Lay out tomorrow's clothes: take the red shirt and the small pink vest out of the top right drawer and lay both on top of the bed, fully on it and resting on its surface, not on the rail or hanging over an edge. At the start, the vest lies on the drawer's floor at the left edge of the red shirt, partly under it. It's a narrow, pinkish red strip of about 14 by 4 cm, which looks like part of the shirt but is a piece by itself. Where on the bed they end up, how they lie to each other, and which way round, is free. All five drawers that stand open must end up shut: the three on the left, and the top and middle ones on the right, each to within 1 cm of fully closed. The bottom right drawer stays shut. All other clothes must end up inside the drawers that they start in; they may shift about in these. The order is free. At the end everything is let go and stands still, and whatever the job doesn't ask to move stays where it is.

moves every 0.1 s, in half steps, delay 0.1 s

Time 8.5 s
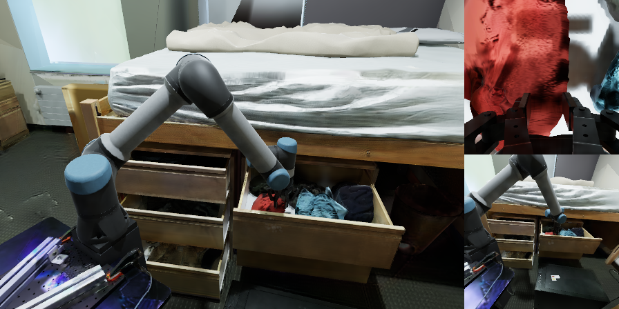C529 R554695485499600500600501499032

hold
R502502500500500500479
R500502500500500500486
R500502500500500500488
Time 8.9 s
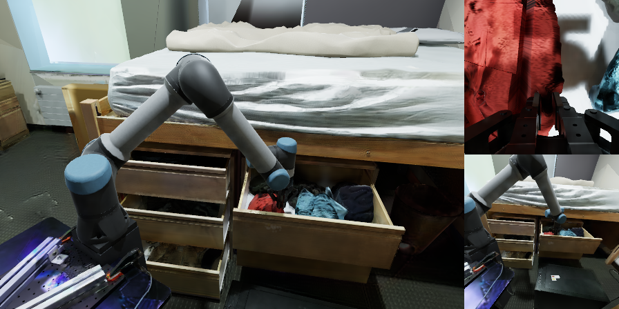C529 R554695485500600500600500499011

R500502500500500500489
R500500500500500500489
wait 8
R506482499
R518434497
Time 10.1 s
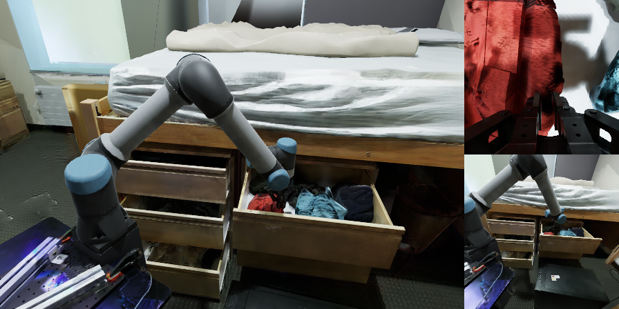C529 R554695485500600500600500499011

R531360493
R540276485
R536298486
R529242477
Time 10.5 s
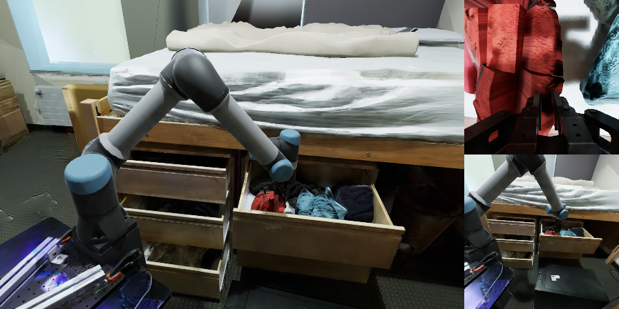C529 R556682484499600499600501499011

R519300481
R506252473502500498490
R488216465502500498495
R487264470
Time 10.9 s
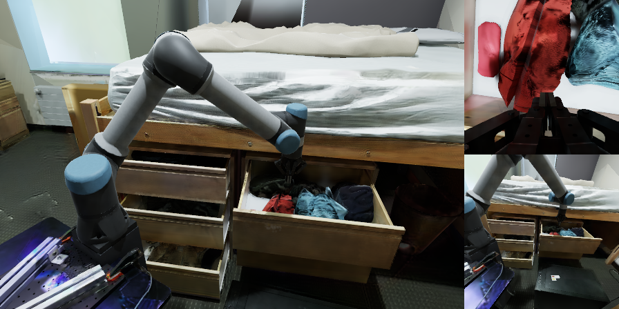C529 R559656482499600500600501499001

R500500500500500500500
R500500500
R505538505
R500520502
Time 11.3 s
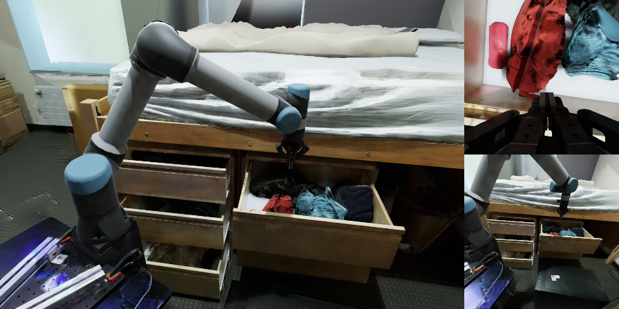C529 R558642481499600500600501499001

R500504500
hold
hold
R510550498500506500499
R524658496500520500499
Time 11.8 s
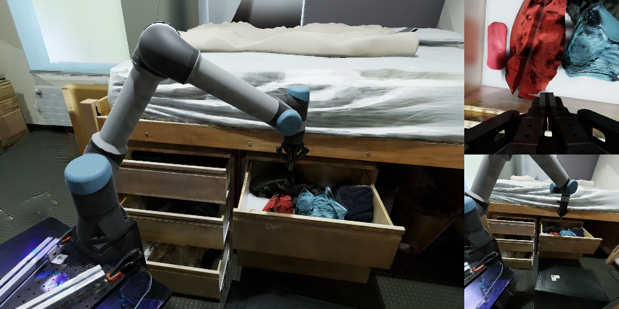C529 R558644481499600500600501499001

R527760492500534500499
R523740490500530500499
R512734488500530498499
R504660489500520500499
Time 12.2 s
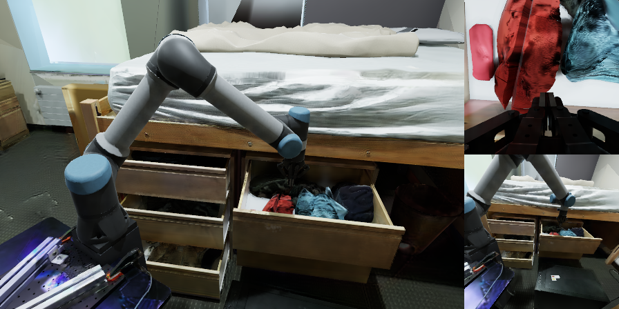C529 R561666481499600500599501490001

R500604490500514500499
R499558492500508500499
R499530494
R499514496
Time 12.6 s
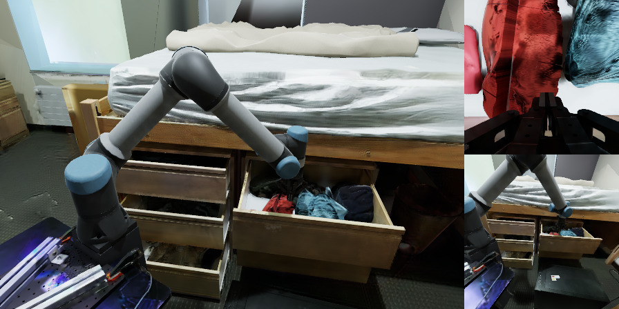C529 R562681480500600500599500483001

R499508496
R499504496
hold
hold
